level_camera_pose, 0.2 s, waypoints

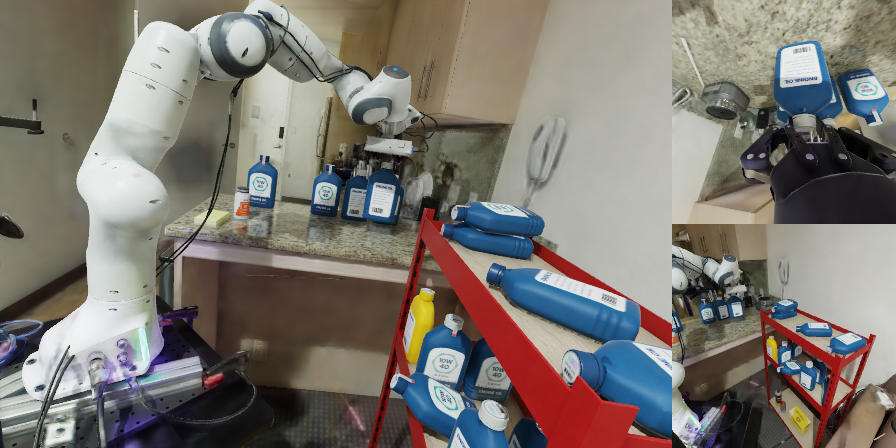R 194 92 1145, 19 75 63, -96 1 27, 40. Camera 342, 4 27 96, 99 -15 0
R549523536519575563404501527040

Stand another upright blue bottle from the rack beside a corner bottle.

R549524546513573567402500520001
